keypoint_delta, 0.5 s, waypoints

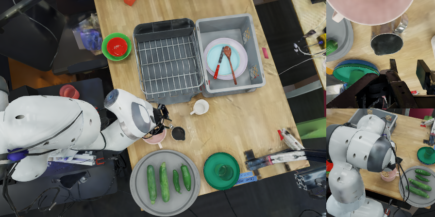R 22 936 80, 55 82 -17, 30 -1 95, 31. Camera 1114, 0 99 16, 100 0 0

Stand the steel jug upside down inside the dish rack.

R498507505500501498499502508
